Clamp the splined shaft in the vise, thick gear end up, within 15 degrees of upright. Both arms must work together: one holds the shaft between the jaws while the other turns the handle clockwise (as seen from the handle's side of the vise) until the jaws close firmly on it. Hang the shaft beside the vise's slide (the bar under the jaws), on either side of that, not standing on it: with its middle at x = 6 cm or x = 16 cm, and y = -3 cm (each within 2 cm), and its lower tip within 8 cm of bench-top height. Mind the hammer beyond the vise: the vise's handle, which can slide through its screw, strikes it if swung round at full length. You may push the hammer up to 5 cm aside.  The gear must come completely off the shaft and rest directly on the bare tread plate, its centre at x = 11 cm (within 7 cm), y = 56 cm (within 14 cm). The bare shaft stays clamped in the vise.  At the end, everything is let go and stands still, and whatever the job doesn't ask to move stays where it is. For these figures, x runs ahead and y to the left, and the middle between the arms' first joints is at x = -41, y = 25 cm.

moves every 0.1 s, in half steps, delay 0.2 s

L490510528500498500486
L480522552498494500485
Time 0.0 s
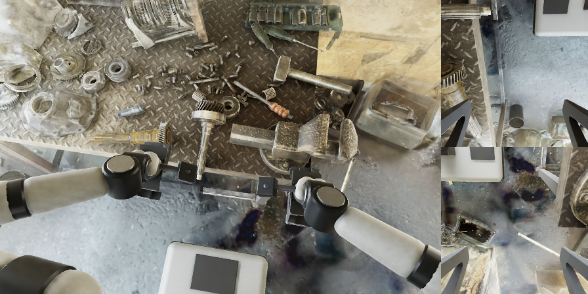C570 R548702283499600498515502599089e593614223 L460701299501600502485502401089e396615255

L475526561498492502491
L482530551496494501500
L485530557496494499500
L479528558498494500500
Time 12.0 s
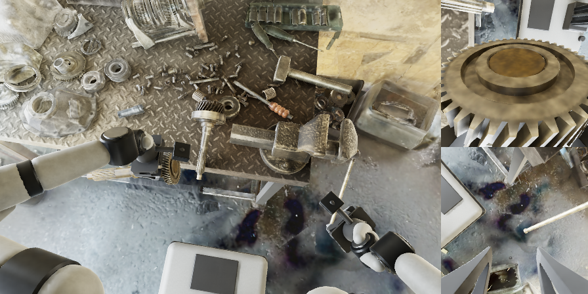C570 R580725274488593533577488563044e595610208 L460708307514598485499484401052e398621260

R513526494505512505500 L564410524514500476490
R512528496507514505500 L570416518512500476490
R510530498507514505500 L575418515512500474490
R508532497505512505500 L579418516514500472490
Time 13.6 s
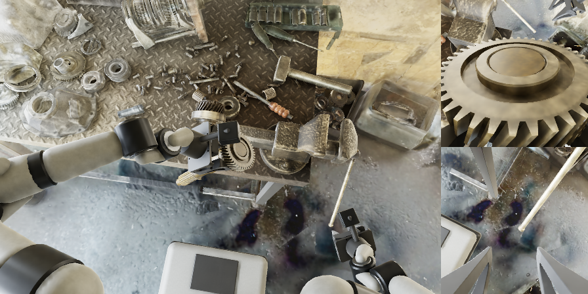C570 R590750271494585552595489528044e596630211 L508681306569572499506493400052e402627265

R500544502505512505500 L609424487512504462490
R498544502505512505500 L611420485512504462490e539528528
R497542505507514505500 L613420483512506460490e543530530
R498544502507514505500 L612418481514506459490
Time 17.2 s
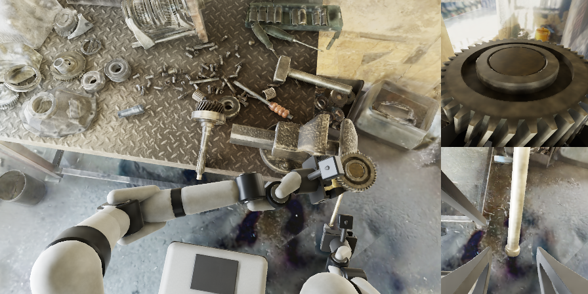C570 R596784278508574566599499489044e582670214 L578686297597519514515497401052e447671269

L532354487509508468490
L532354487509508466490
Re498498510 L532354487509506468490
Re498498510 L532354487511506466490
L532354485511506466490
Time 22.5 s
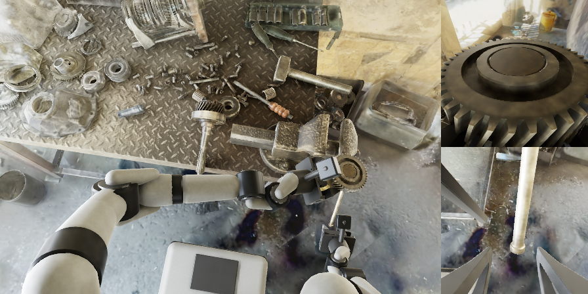C570 R595785277507575565600499490044e581669215 L576693297594529516518497402052e448659277

L543368487507506469490
L543370489507506469490
L543370487507506469490
L543370487505506469490
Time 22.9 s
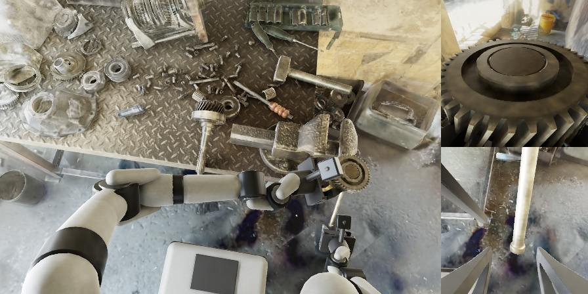C570 R595785277507575565600499490044e581669215 L577692297595528516518496402052e449659277

L543370487505506469490
L549368505507508467490e523492507
L563360543510508460490e541502504
L577358591515508453490e562514498
L573366618515504451490e576520492
L558386612511506456490e575520490
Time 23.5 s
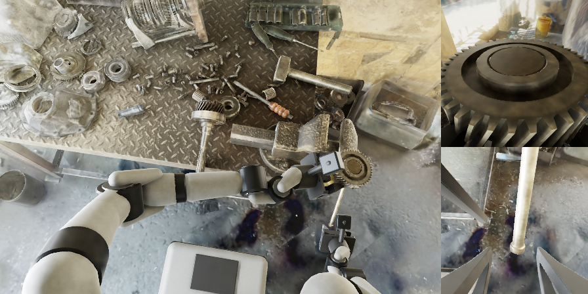C570 R595785277507575565600499490044e581669215 L581691306596523514515497401052e452662276

L548406572506510463490e567514490
L548408521505514467490e551506492
L547400493508510472490e534496499
L535398493507506477490
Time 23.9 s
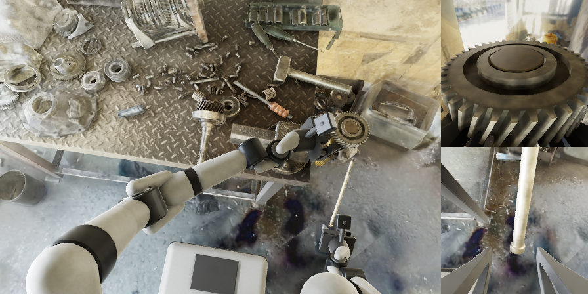C570 R595785277507575565600499490044e581669215 L583693325598513514514497401052e461667273

L534380497510506474490
L538364498512506472490
L538362500514506472490
L538362498514506472490
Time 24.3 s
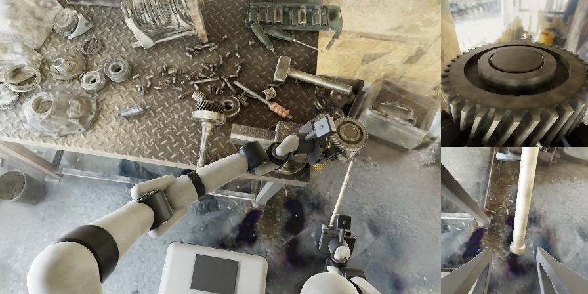C570 R595785277507575565600499490044e581669215 L583698324598516513514494401052e463668272

L538362500514506472490
L538362500514506472490
L538362500514506472490
L538362500514506472490
L538362498514506472490
L538360498514506472490
L538362500514506472490
L538362498514506472490
L500500500500500500490
hold
L504484501
L510438511506500487490
L509434517506500487490
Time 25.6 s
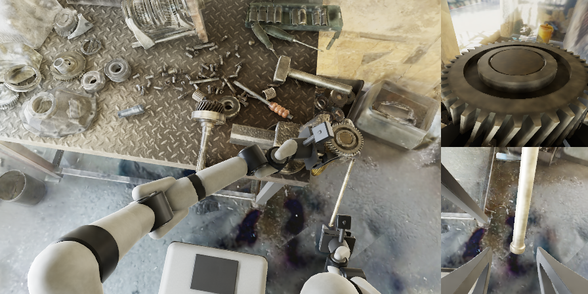C570 R595785277507575565600499490044e581669215 L582705322597521512514492401052e463669271

L513434516506500487490
L513434516506500487490
L509454519508500487490e509498503
L504494512513504482490e521510489
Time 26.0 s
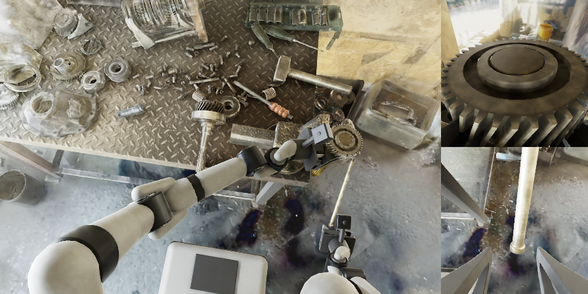C570 R595785277507575565600499490044e581669215 L582705322597521512514493401052e463669271

L501514506513504482490e526516484
L502512498505502491490e515510490
L503506493
hold
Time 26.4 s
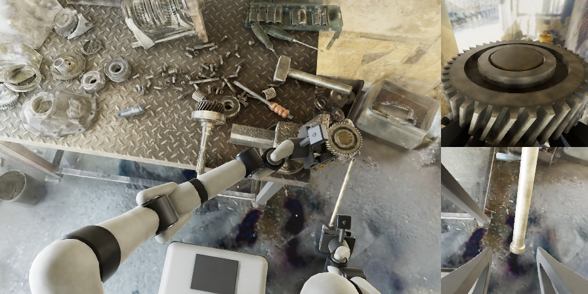C570 R595785277507575565600499490044e581669215 L582705324599511512512500401052e465671270

hold
hold
hold
hold
R503506506502502500500
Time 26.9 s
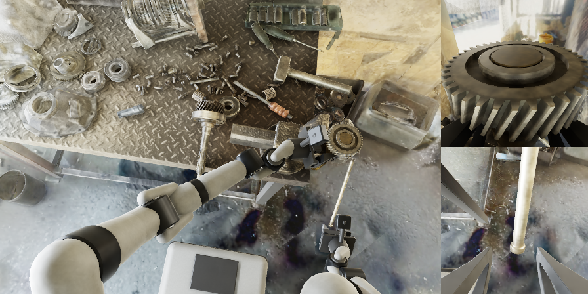C570 R595785277507575565600499490044e581670216 L582705324599511512512500401052e466671269

R504512512502504502500
R500512514504504501500
R497508509
R497508505502500502500
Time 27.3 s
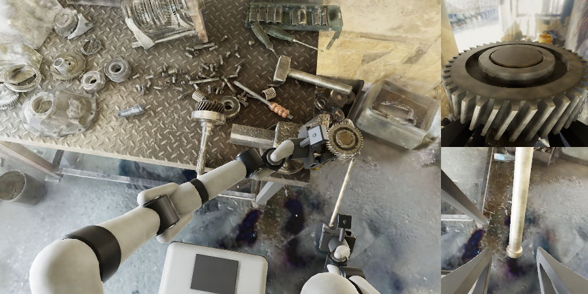C570 R596786279509574566599499487044e580671216 L582705324599511512512500401052e466671269

R499510504500502502500
R501510504
R497510505502502502500
R499510506
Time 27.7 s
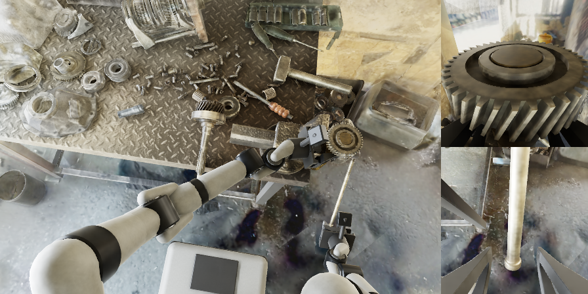C570 R596787281510573567599500486044e578673218 L582705324599511511512500401052e466671269

R498510500
R493506497
R495504497
R497504496
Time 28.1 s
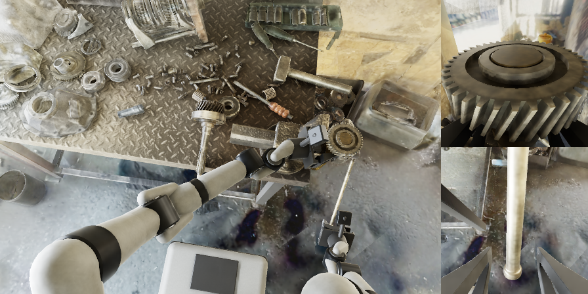C570 R597789282510573568599501485044e576675218 L582705324599511511512500401052e466671269

R497502496
R497502496
R499502496
hold
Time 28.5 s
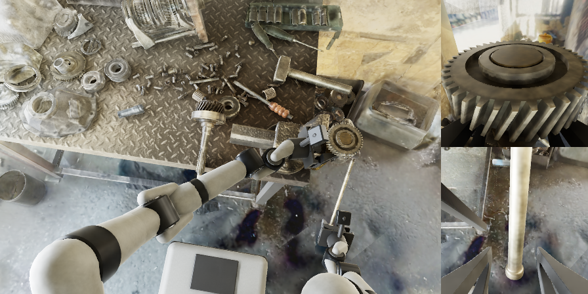C570 R596789282510573567599501485044e576675218 L582705324599511511512500401052e466671269

hold
hold
hold
R500500500500500500460
R500500500500500500460
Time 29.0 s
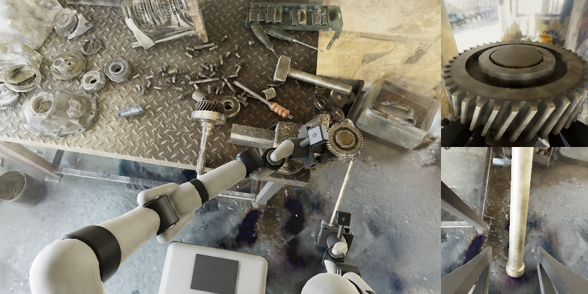C570 R596789281510573567599501485044e576675218 L582705324599511511512500401052e466671269

R500500500500500500469
R498500500500500500489
R500500500500500500489
R500500498500500500489
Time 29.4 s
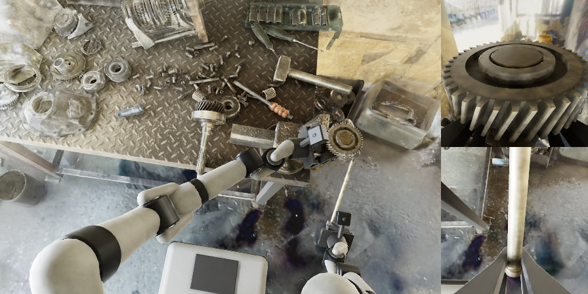C570 R596789281510573567599501485011e578674217 L582705324599511511512500401052e466671269

R498460488504500499490
R499420478508500499490
R501392482512498498490
R506388489512500496490
R509382507514500496490
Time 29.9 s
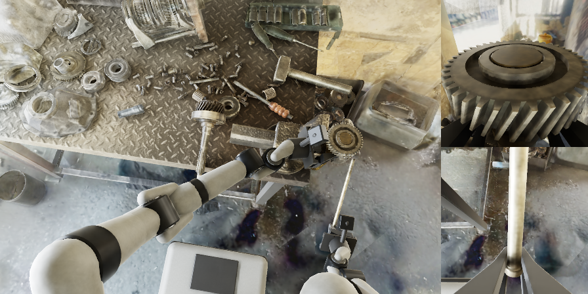C570 R596778276510572569599501485012e584665213 L582705324599511511512500401052e466671269

R512378522516500498490
R513378530516500498490
R513378534514500496490
R515380542514500496490
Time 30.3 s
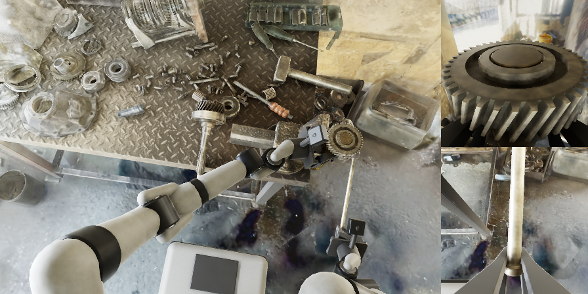C570 R596758275511567573599501484012e593648210 L582705324599511511512500401052e466671269

R516380552514500498490
R516380562514500498490
R516384566512500496490
R517392572508500497490
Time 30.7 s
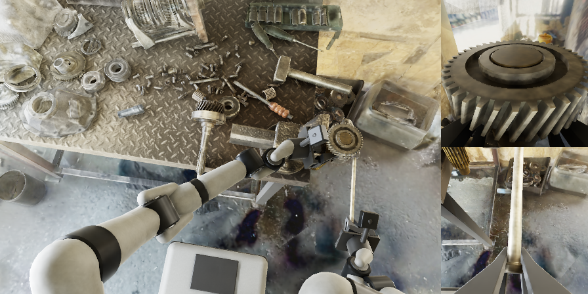C570 R597739281511563577599501485012e596633210 L582705324599511511512500401052e466671269

R520392580508500497490
R523396594509496493490
R524402602508492489490
R522416600509488491490
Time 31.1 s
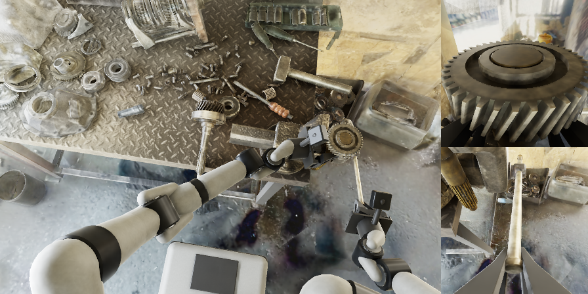C570 R599724292511563577599500486012e597623210 L582705324599511511512500401052e466671269

R519422598509488493490
R516434589507488495490
R514442589508488497490
R515444599510486498490
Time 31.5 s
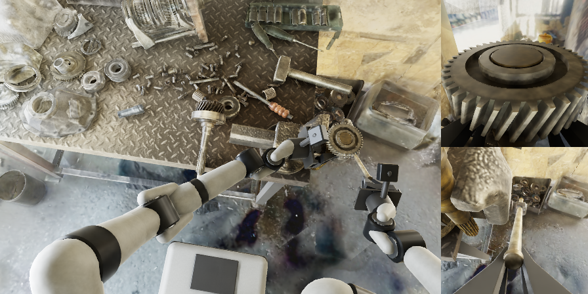C570 R601715305507564576600496494012e597621213 L582705324599511511512500401052e466671269

R515446599510484498490
R508466588505484503500
R500500500500500500500
R500500500500500500500
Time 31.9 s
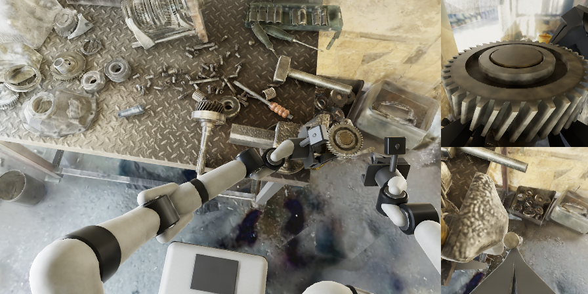C570 R605710320499563577600496504000e597623216 L582705324599511511512500401052e466671269

hold
R511500508
R499498504
R498498502
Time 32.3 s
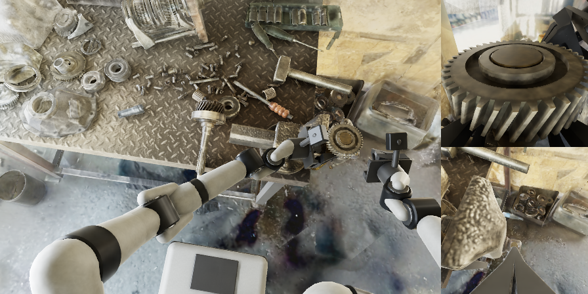C570 R606710320499563578600496504000e597624217 L582705324599511511512500401052e466671269

R498496502
R500526500508500501525
R501556496518502501525
R502574486514502502520
R499586478511502504500
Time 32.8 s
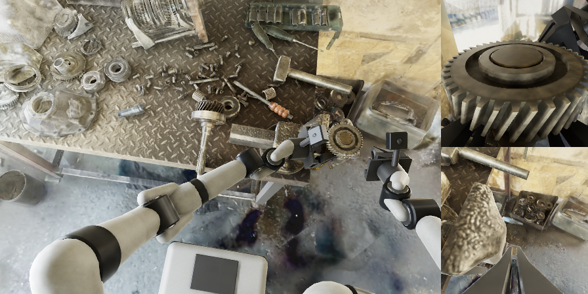C570 R606711323499556583600495504021e597628218 L582705324599511511512500401052e466671269

R500574488519502503500
R501562492516502502500
R496572490513500504500
R498572500517500503500
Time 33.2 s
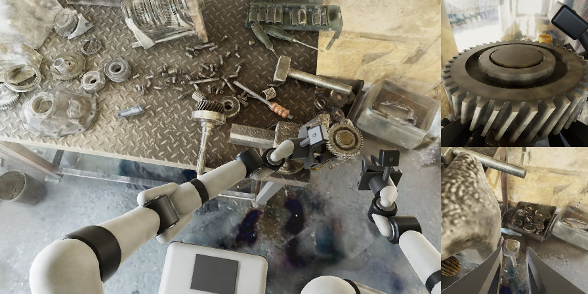C570 R607726319500548588600496502024e595641219 L582705324599511511512500401052e466671269

R498558502512502502500
R488560502509500505500
R492548511510500502500
R498544514510502502500
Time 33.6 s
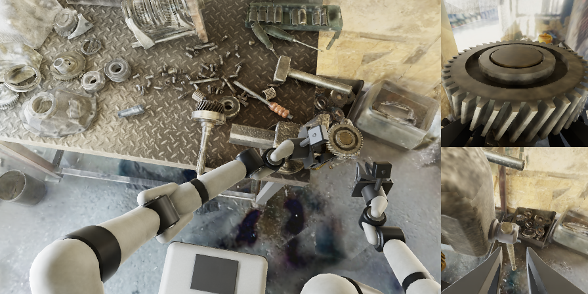C570 R606737319499539592600497502024e590655220 L582705324599511511512500401052e466671269

R491534505507500503500
R491528505
R497522509504500499500
R500520510506500501500
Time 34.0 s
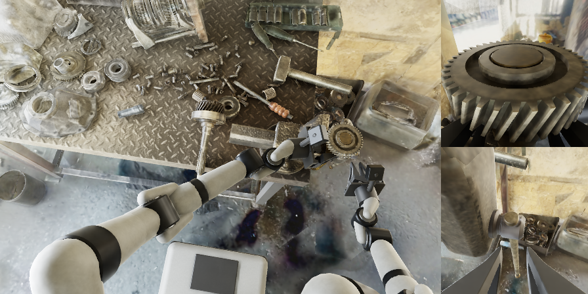C570 R606743322500534594600498501024e584664223 L582705324599511511512500401052e466671269

R493520507
R492520503
R497514505502500500500
R501510504
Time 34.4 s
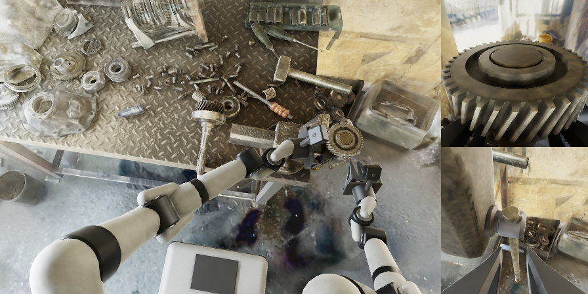C570 R606747324500532595600498501024e580669226 L582705324599511511512500401052e466671269

R497512505504500501500
R497512505
R496510503
R496508501
